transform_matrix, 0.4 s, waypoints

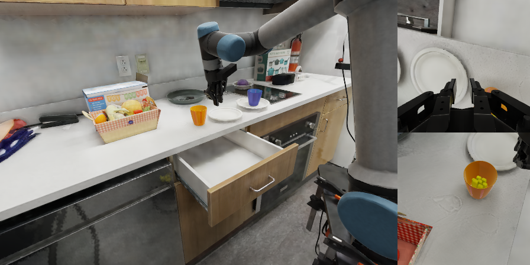R 615 -168 319, 4 -27 -96, 9 96 -27, 21. Camera 148 513 583, 58 -67 -45, -77 -63 -5
matrix: -0.995 0.085 0.042 0.615 0.071 0.959 -0.275 -0.168 -0.064 -0.271 -0.961 0.319; gripper: 0.021

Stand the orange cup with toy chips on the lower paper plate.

matrix: -0.958 0.286 0.027 0.685 0.287 0.953 0.102 -0.179 0.004 0.105 -0.994 0.323
